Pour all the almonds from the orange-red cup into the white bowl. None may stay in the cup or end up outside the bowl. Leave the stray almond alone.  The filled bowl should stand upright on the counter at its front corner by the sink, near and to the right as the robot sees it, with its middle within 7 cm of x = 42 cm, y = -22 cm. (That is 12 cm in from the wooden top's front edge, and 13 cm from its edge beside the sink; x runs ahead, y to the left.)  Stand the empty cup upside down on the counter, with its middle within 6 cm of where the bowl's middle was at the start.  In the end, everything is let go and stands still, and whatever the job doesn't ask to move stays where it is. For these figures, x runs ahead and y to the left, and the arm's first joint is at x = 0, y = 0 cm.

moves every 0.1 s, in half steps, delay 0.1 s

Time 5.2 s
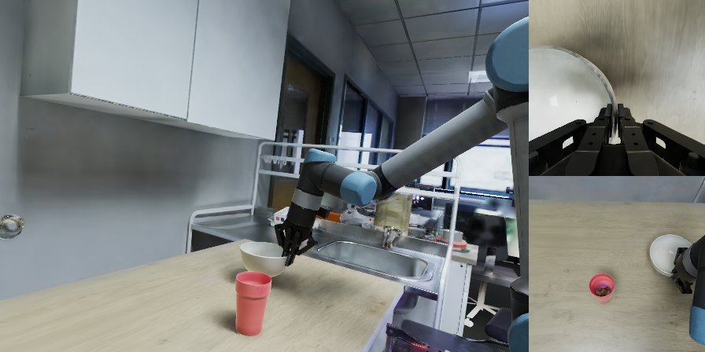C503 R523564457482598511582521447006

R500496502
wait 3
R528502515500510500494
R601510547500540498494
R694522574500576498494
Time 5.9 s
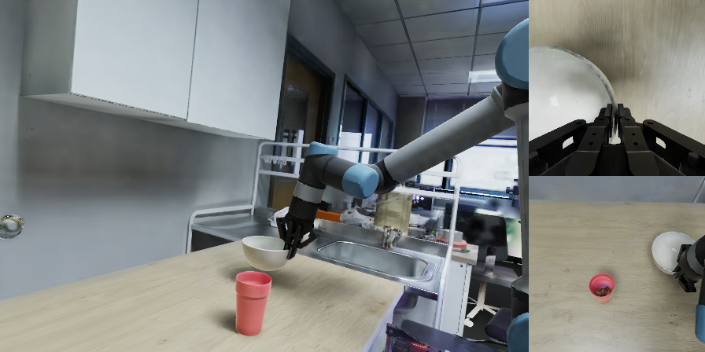C503 R526561459482598512580521444006

R765534574500604500494
R781544544500612500494
R748544512500602500494
R663532495502570500494
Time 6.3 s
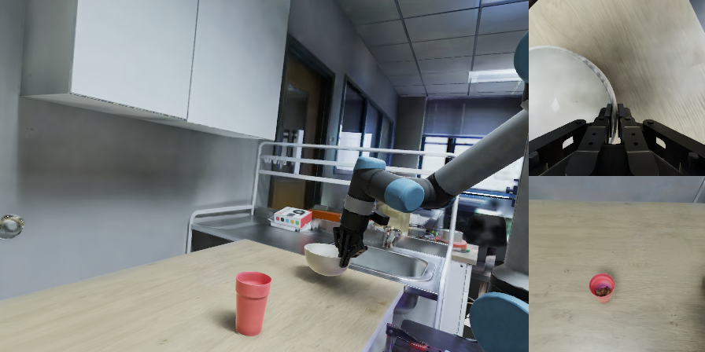C503 R569568469493598520534521408006

R576516493502534500494
R519506497500510500494
hold
hold
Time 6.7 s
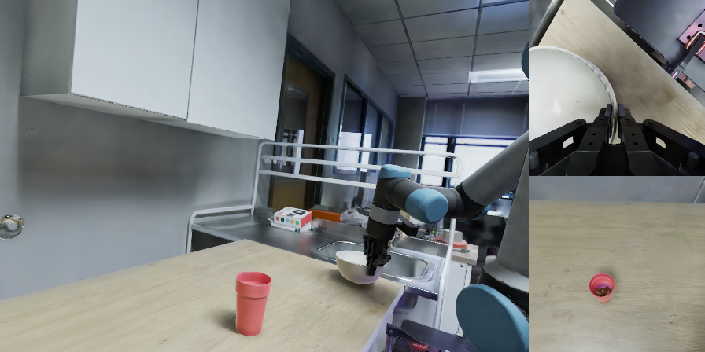C503 R584571469497598521513522403006

hold
R500502500
R500504500
R500506500
R500506500
R500508500
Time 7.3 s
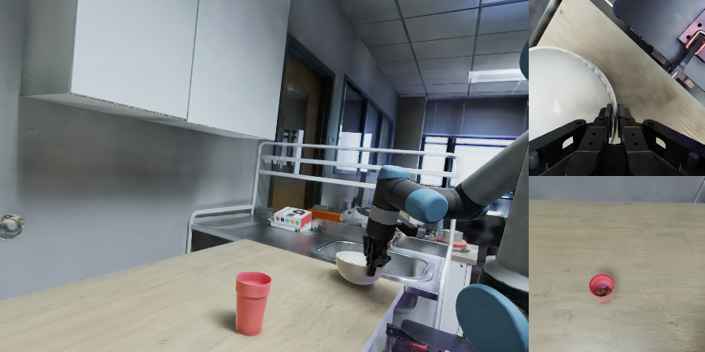C503 R584571469497598521512521403006

R502508498
R502508498
R500508498
R500506500
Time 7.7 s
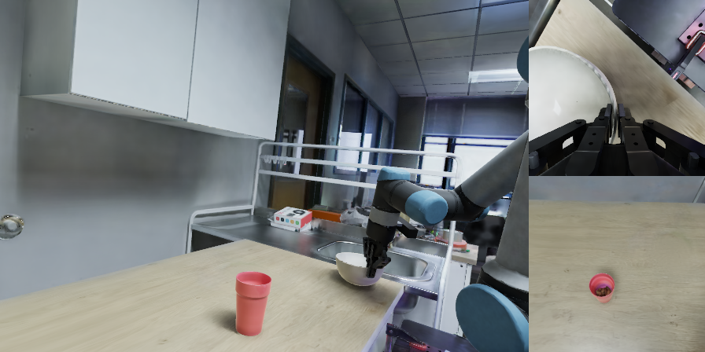C503 R585572469497598521512521403006

R500506498
R501504496
R501504496
R501504496
R501504496
R501504496
R501504496
R501504496
R501502496500498500540
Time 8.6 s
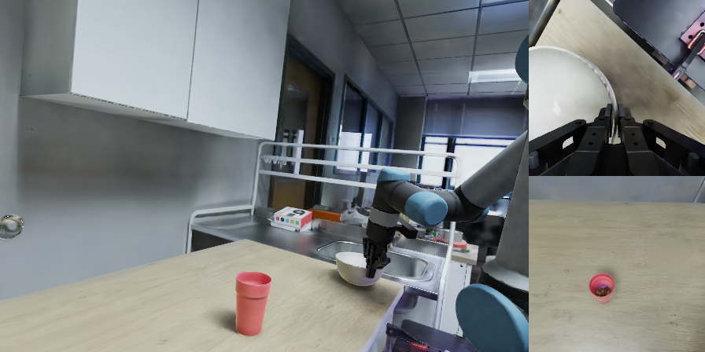C503 R584572469497598522512522403006

R501502496500498500540
R501502496500500500540
R500502498498500500540
R497470493500500500540
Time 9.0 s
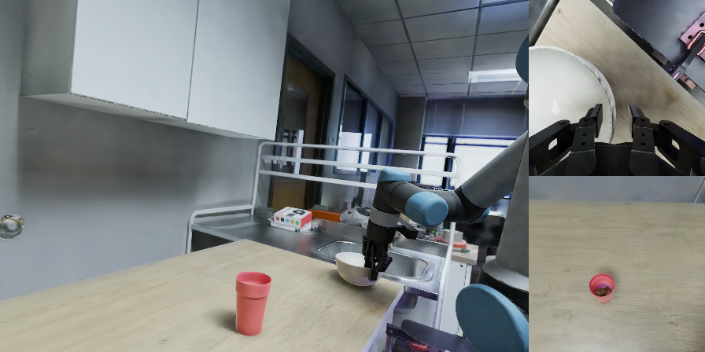C503 R585573469497598522512522403036

R494440489500498500540
R488420490491506503532
R485426491481510505520
R481430494472516507509
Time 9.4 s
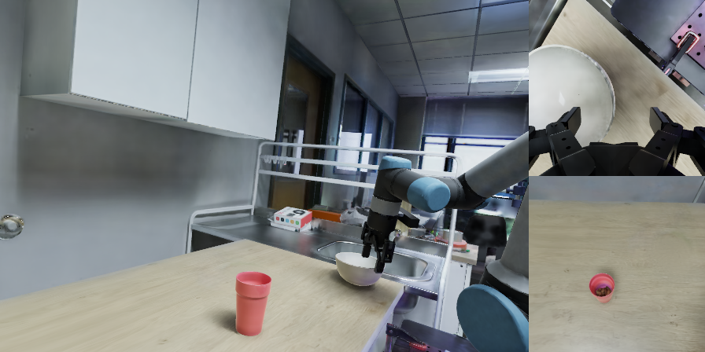C503 R584564467497598518511518402081

R481432493472516507500
R481432494470516507500
R481434494470516507500
R486456499481510505500
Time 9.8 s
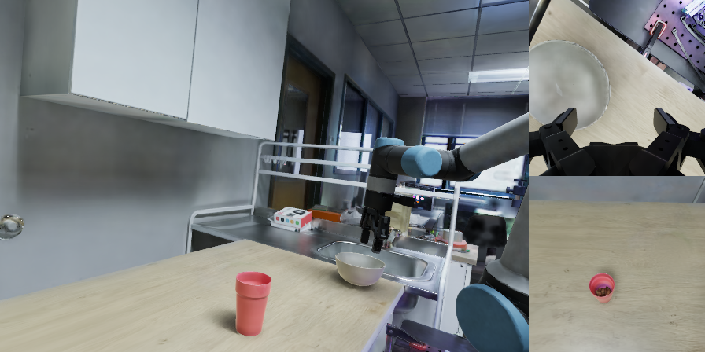C503 R580552465494600500501500400085

R493480503493506503500
hold
hold
hold
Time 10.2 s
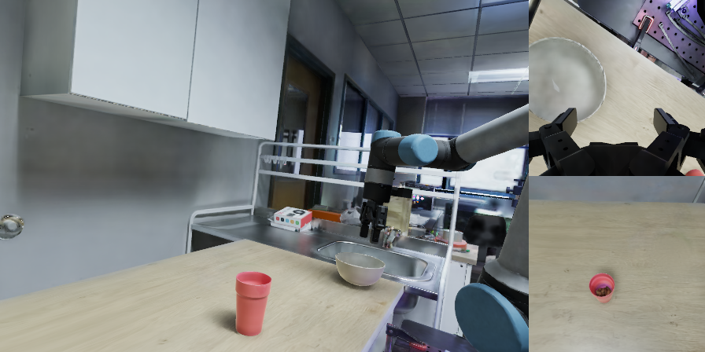C503 R579548465492600494498494400085

hold
R496500499498502502500
R483506493491506503500
R464514483479512502500
R446522472467518502500
R430528461453526500500
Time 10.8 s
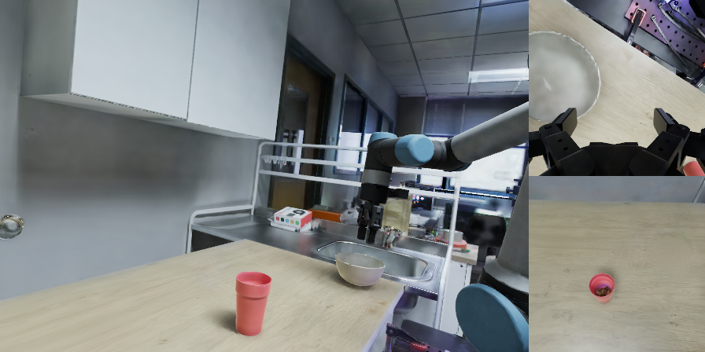C503 R575550463490599487493486401085

R417532451445532498500
R405532440436538493500
R398530433429542485500
R393526430423544474500
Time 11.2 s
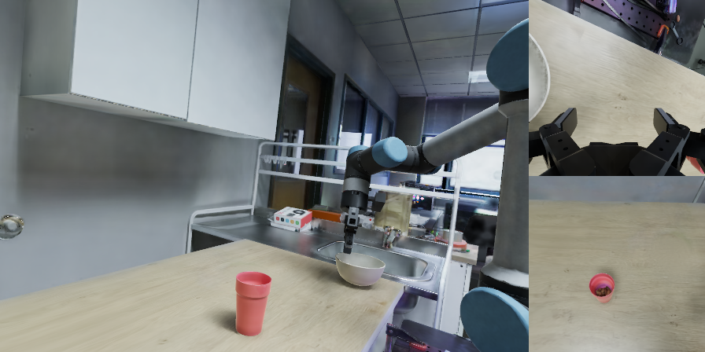C503 R560555454486589456473454416085

R389524427421546463500
R387520427421546455500
R387520429422546445500
R388520435424542439500
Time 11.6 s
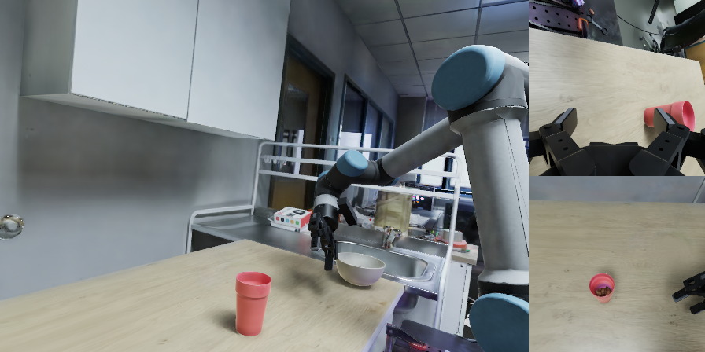C503 R541559441486561422440432458085

R391522440427536434500
R396524445431532433500
R403528450439526432500
R410532457445522433500
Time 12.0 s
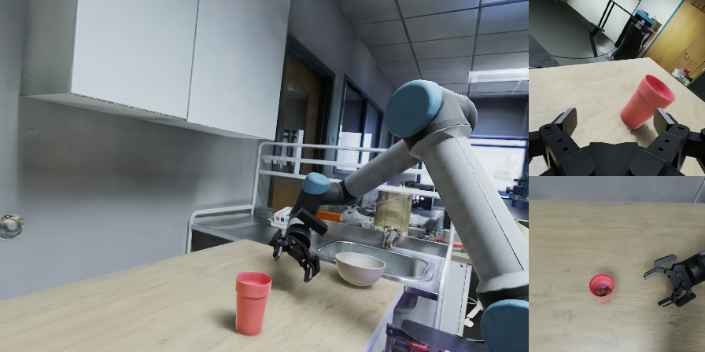C503 R522563431483528405411454502085

R421532463454516439500
R436530470463512449500
R454524475472508462500
R472516485482506476500
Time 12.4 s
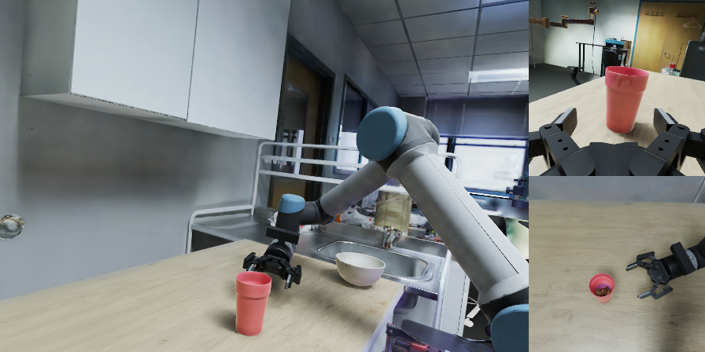C503 R508568424480507402402492520085

R487508492492502488500
R496504497
hold
hold
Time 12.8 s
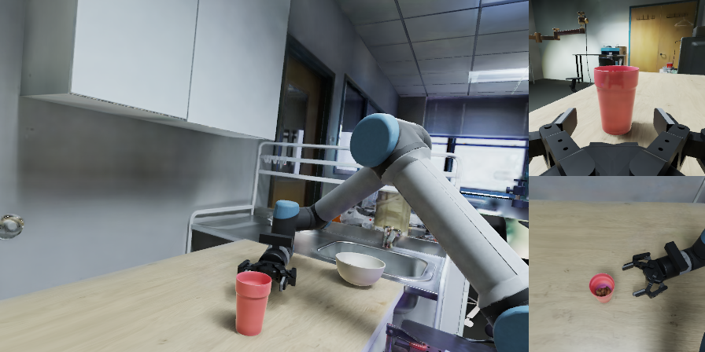C503 R506569423478503402402500522085

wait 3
R485508457
R468522374
R464526341
R479516393
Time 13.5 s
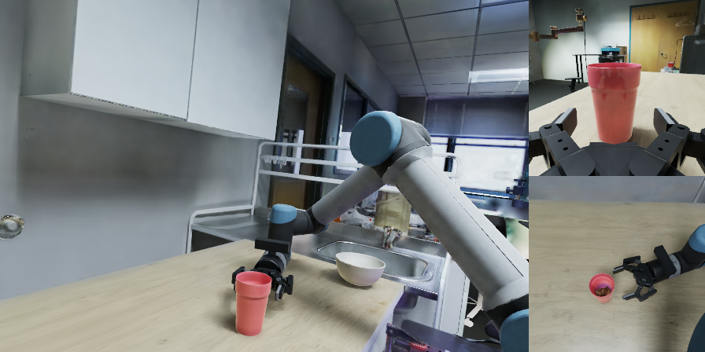C503 R503572411479503402402501521085

R494502466
hold
hold
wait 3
R500498500500500500460
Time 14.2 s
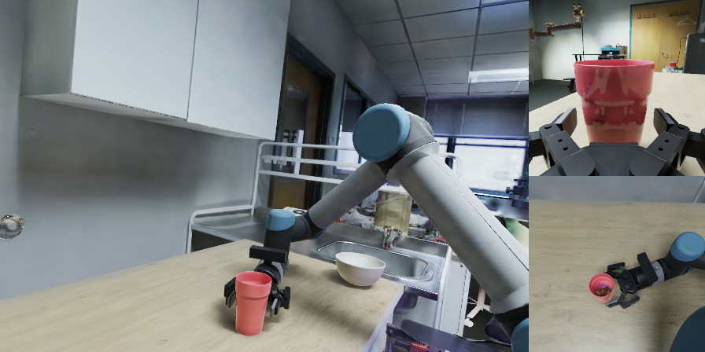C503 R501573402479503402402501521085

R500500500500500500460
R500500500500500500460
R498500500500500500460
R498500500500500500460
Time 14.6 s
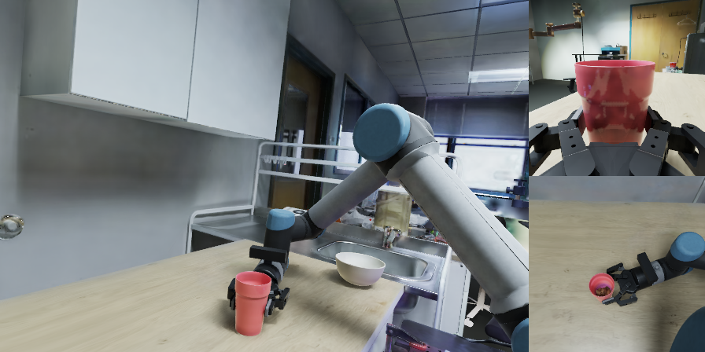C503 R501573402479503402402501521060

R498500500500500500460
R500476500500500500460
R500450500
R500424500
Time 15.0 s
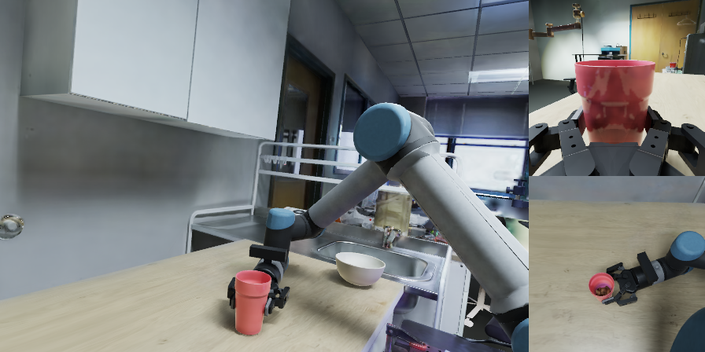C503 R501571402479503402402501521060

R500418500
R500446500
R498476500
hold
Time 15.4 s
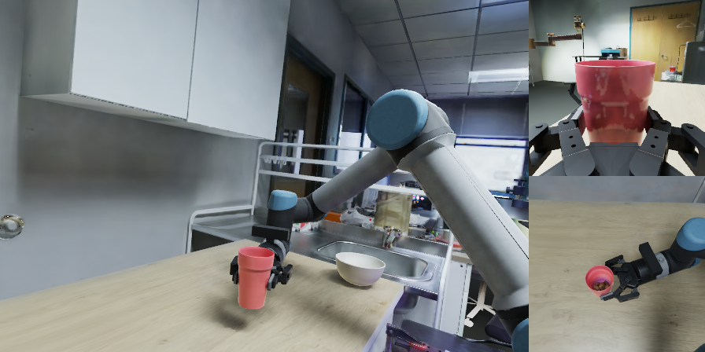C503 R501560402479503402402501521060

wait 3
R501500508502500502490
R505500529503500509490
R509500561503502519490
R516500592505502527490
R525500620508504536490
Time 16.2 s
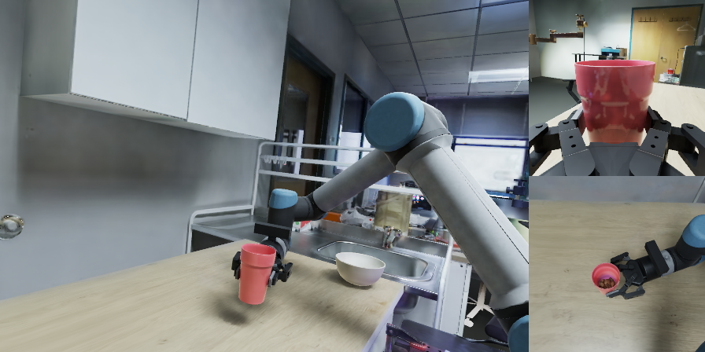C503 R502559408478503403403493522060

R539498643511504541490
R553498660512504547490
R567498669511504551490
R580500675512504555490
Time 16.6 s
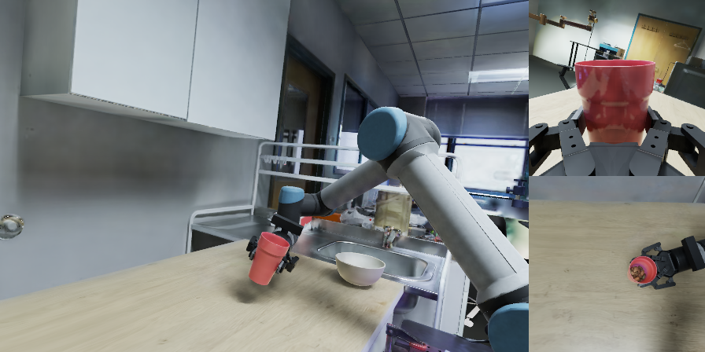C503 R509558433475504403408467523060

R595500674512504555490
R606500667515504553490
R612500656515504553490
R615500643515506551490
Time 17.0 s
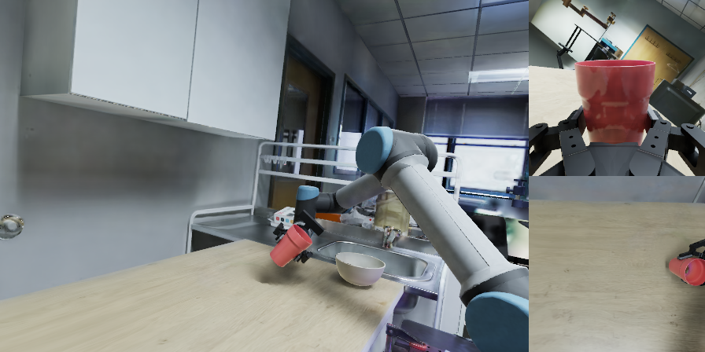C503 R525558464471503404425437520060

R614500624514504547490
R607500605511504541490
R593502584508502534490
R572502562506504525490
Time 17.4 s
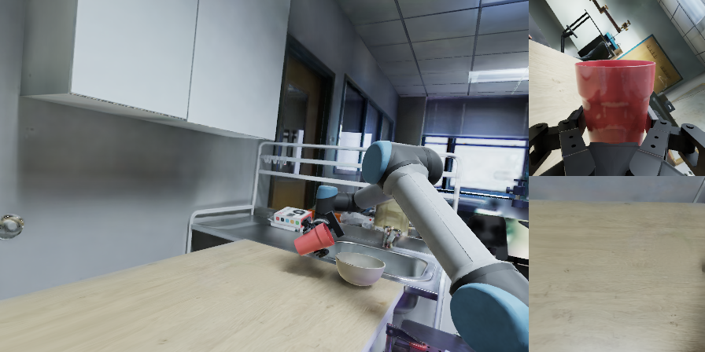C503 R545557485468502405447417516060

R546502537503502515490
R521502516503502507490
R507504505
R502504500
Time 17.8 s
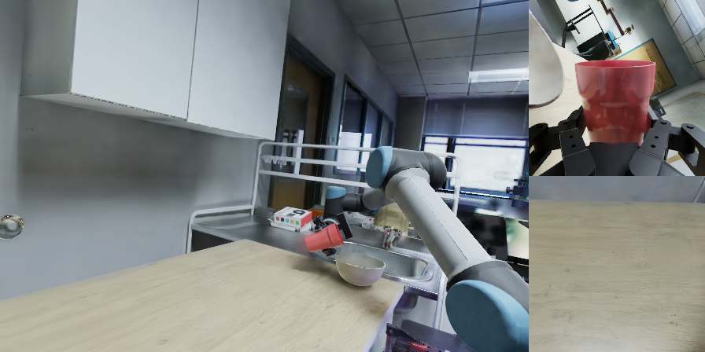C503 R552557492467502406455412514060

hold
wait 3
R506496499503500515490
R511494498509500528490
R515488497513500541490
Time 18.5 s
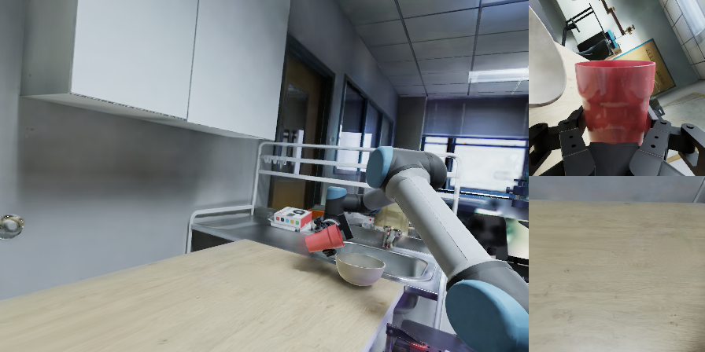C503 R553557492467501406459410513060

R515486495513500541490
R515484495513500541490
R515484495513500541490
R515484495513500541490
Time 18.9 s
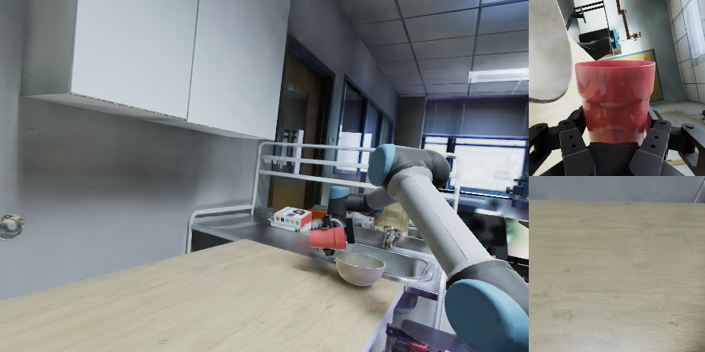C503 R555556491466500406483402506060

R517484495513498541490
R519484493513498541490
R519482493513500541490
R522484492513500541490
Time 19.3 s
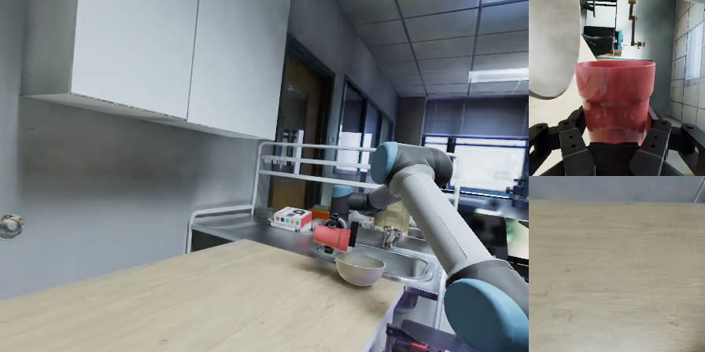C503 R558553490467499406509400498060

R522484492513500541490
R524486492513500541490
R522486492513500541490
R524486492513500541490
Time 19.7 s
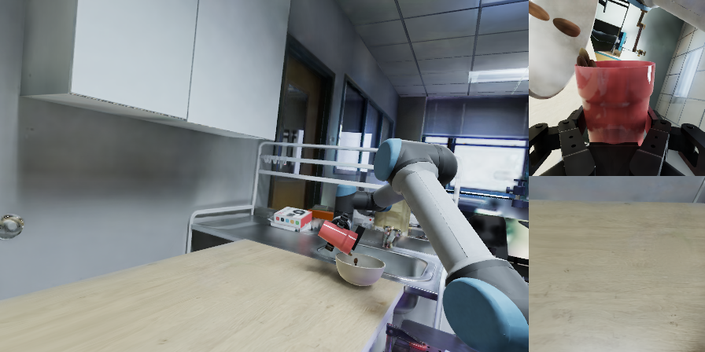C503 R562551489467498406534407490060

R524484492515500541490
R526484492515500541490
R526484490513500541490
R526488490513500541490
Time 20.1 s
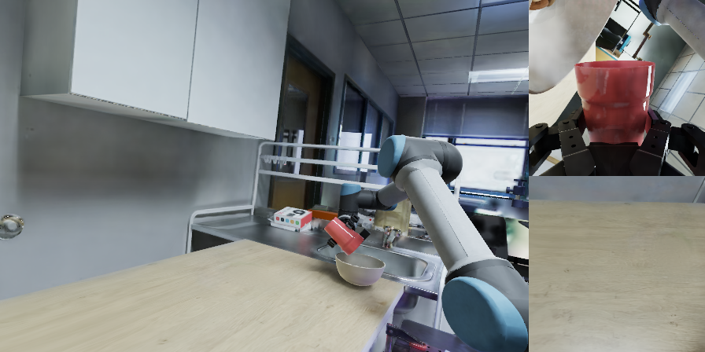C503 R566549487467498405557420482060

R526488490513500541490
R526490492515500541490
R526490492513500541490
R526482492513500541490
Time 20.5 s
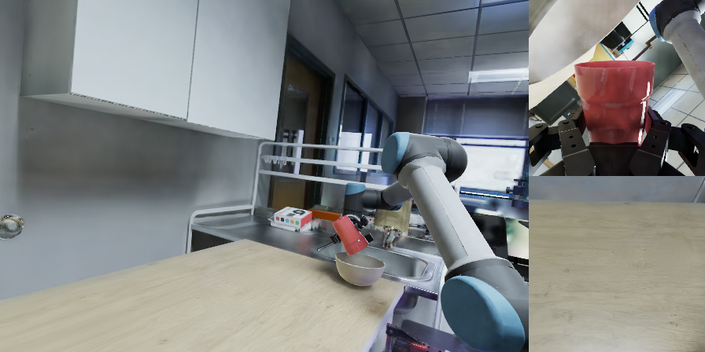C503 R571548486468497405575438477060

R524474492513500541490
R519460493513500541490
R516452493513500541490
R509430496513500541490
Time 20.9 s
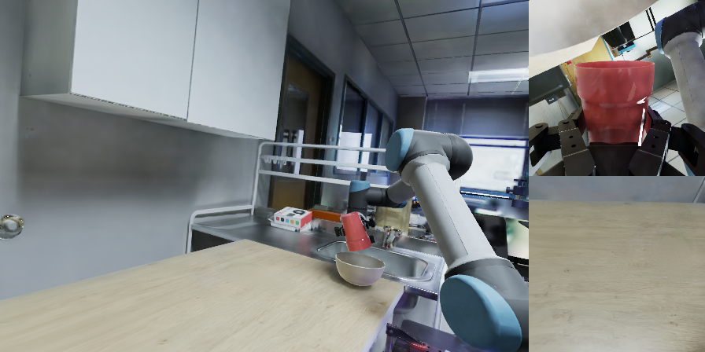C503 R575543485469496405588462473060

R504414499515500539490
R500436500510500526490
R500468500504500511490
R500496498
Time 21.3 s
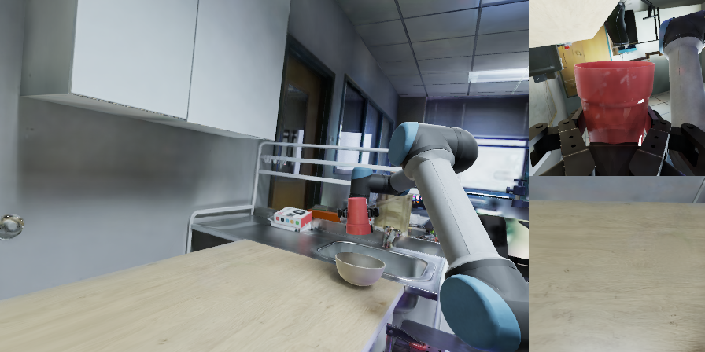C503 R576532485469496405594483470060

hold
hold
R469516494506498499490
R390562480516494499490
R287620454530490501490
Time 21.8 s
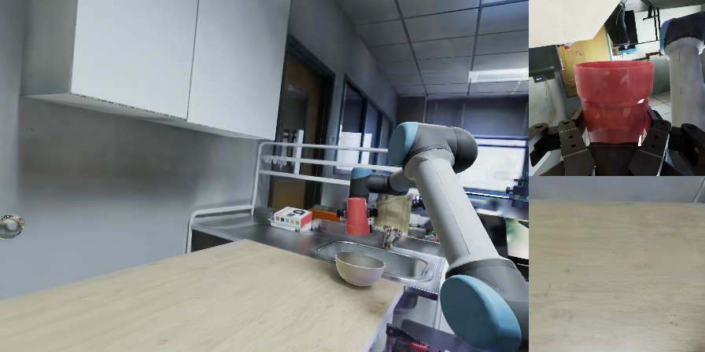C503 R573534484470498405594483471060

R326598461524492500490
R294610435528490505490
R271616408528488511490
R296602413525490511490
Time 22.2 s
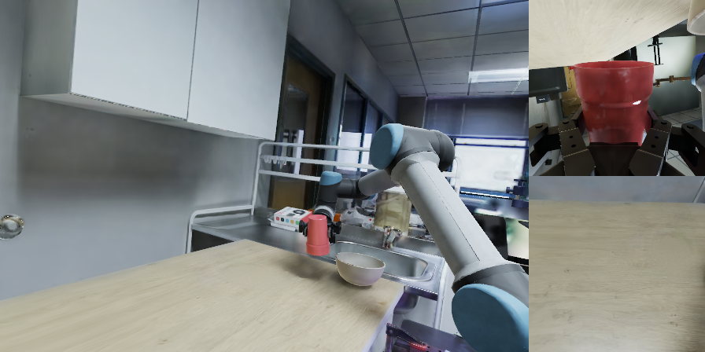C503 R538553475475514404596490474060

R334578415518492511490
R392550436513494508490
R408542445511494508490
R477512484
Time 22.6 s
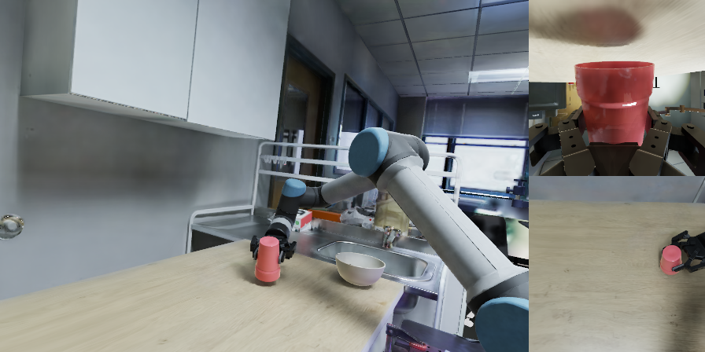C503 R508567460479525405598500478060

R498504498
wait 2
R500508498
R500512498
R500516498
R500512500
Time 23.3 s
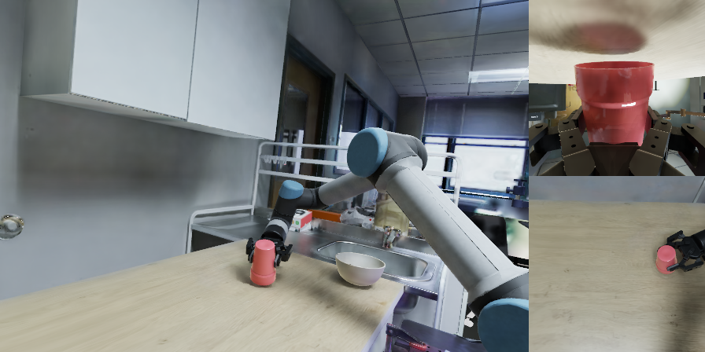C503 R507569459479525406598500479060

R500510502
R501506506
R503506509
R503506509
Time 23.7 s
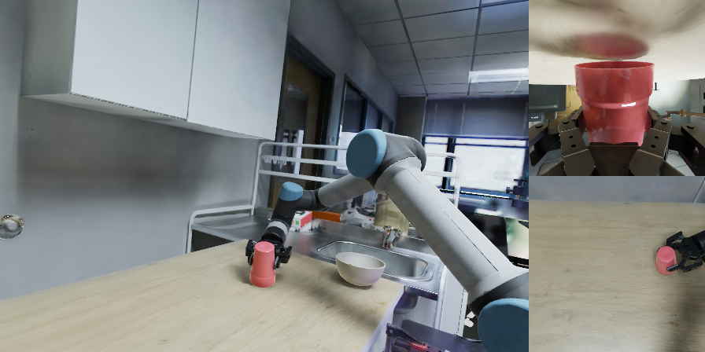C503 R507570460479525405598500479060

R503506509
R503506509
R503506509
R503506509
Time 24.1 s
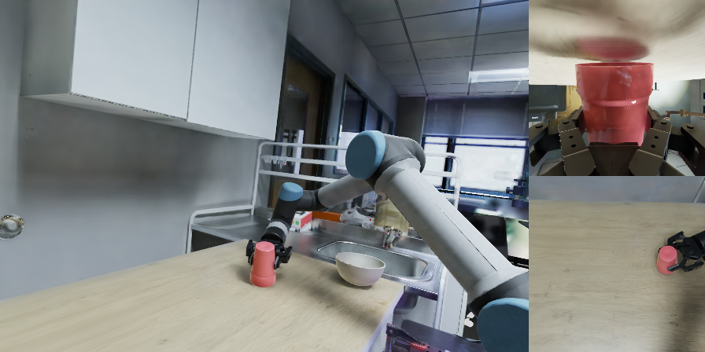C503 R507570461479525405598500479060

R503506509
R503508509
R503506507
R503506509
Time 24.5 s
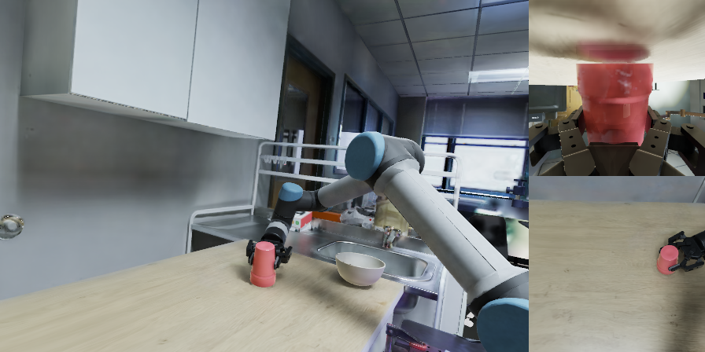C503 R507571462479525405598500478060

R503506509
R503508509
R505508507
R505508507
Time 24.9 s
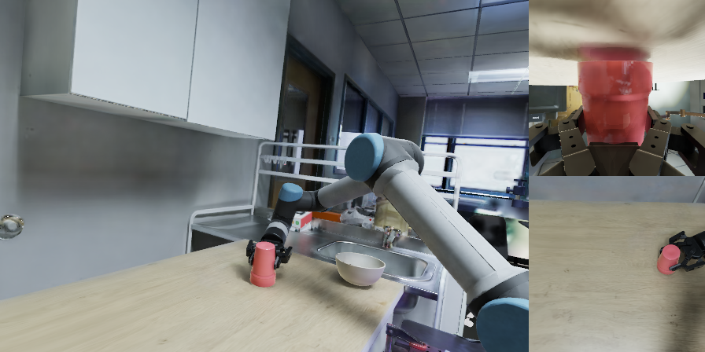C503 R507571462479525405598500478060

R504508509
R503508509
R503506507
R501506504
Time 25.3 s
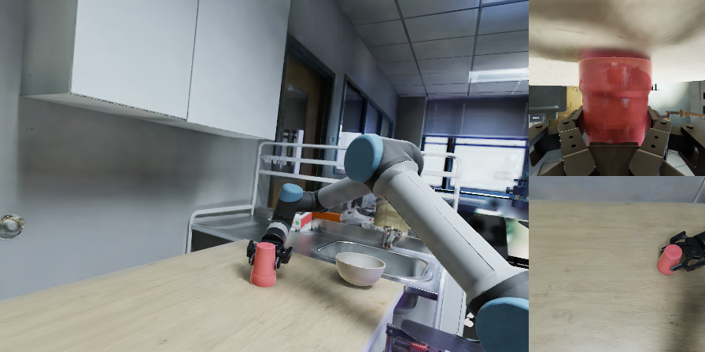C503 R507571463479525405598500478060

R502504502
R502504502
R502504502
R502504502
R502504502
hold
R502502500500500500525
R502502500500500500525
R502502500500500500525
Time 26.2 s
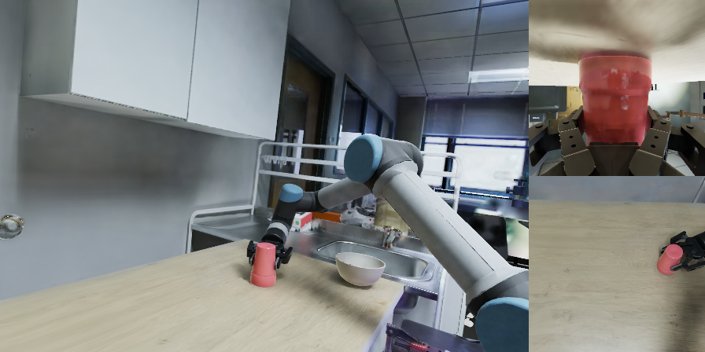C503 R507572464479525405598500478064

R502500502500500500518
R504474511500500500506
R504446521
R506418534
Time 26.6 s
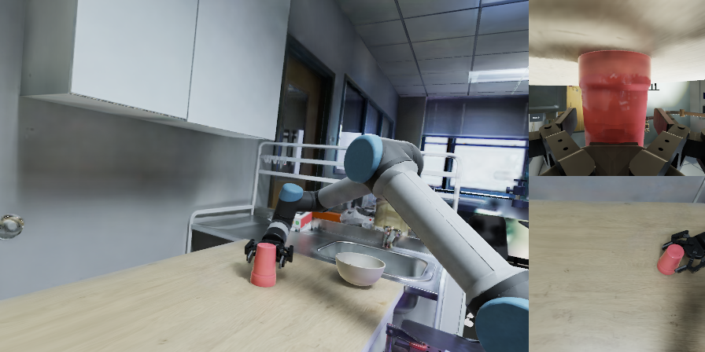C503 R508570465479525405598500478085

R507406538
R509400540
R509400540
R505434527
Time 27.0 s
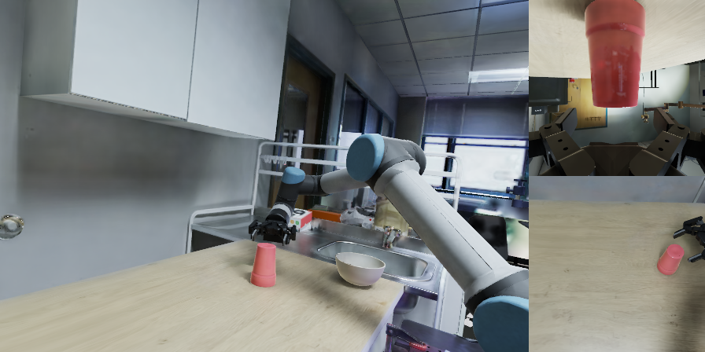C503 R509554471479525405598500478085

R504470513
hold
hold
R500496500
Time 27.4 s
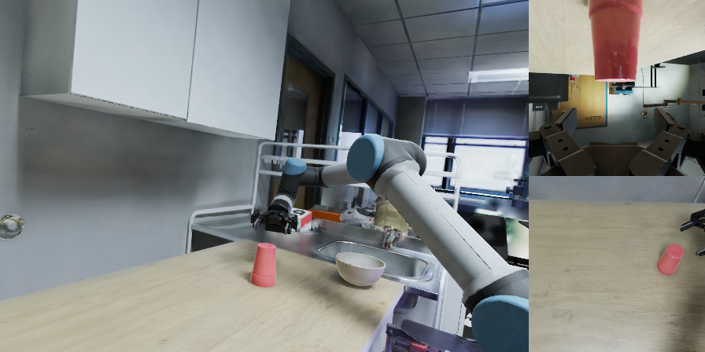C503 R510549474479525405598500478085

R500496500
hold
hold
hold
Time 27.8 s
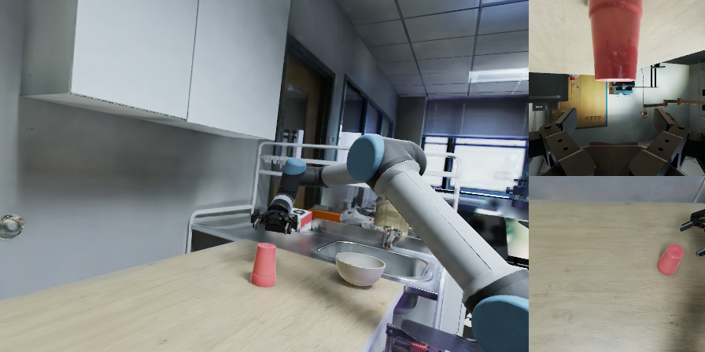C503 R510549474479525405598500478085

hold
hold
hold
hold
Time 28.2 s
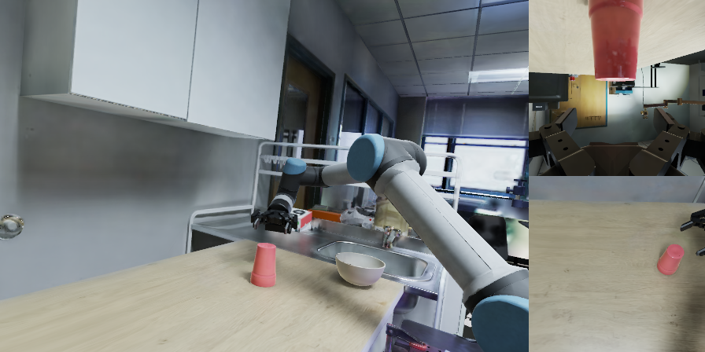C503 R510548473479525405598500478085

hold
hold
hold
hold
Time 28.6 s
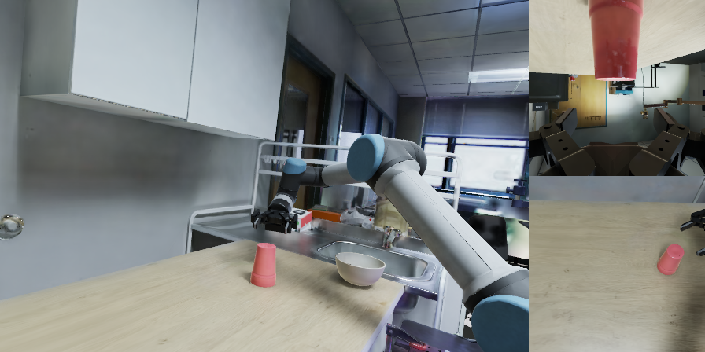C503 R510548473479525405598500478085

done
